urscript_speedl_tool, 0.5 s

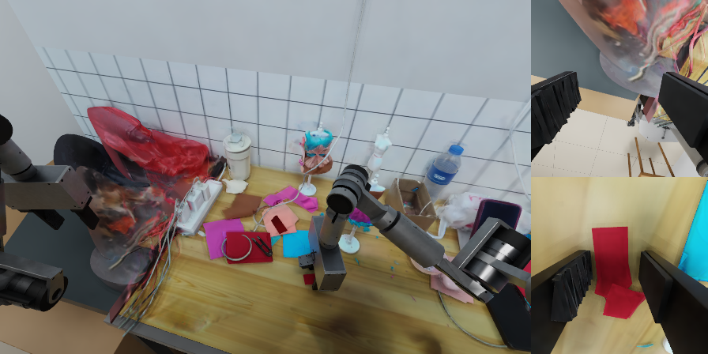R 136 636 300, 0 100 1, -4 -1 100, 43. L -438 479 354, 0 100 8, 100 0 1, 72. Base. Camera 648, 0 69 73, 100 -1 0

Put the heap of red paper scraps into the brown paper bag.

speedl(in_tool([0.003, -0.006, 0.000, 0.01, 0.00, -0.01]), a=5) # right
rq_move(135) # right
speedl(in_tool([0.000, 0.000, 0.000, 0.00, 0.00, 0.00]), a=5) # left
rq_move(0) # left
set_base([0.000, 0.000, -0.006])
